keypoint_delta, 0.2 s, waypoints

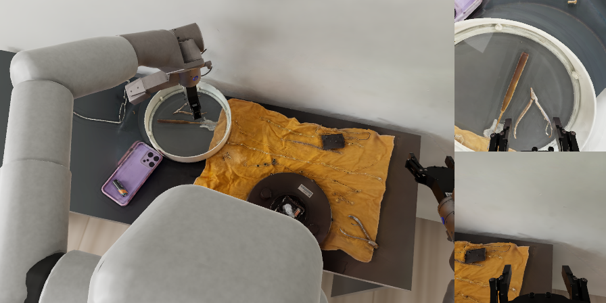R 427 844 310, 7 57 82, 100 0 -9, 70. L -91 999 519, 0 100 0, -34 0 94, 58. Camera 1023, 0 93 36, 100 0 0

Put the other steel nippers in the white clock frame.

R504516471496522466412522498 L490456499498499504502499496
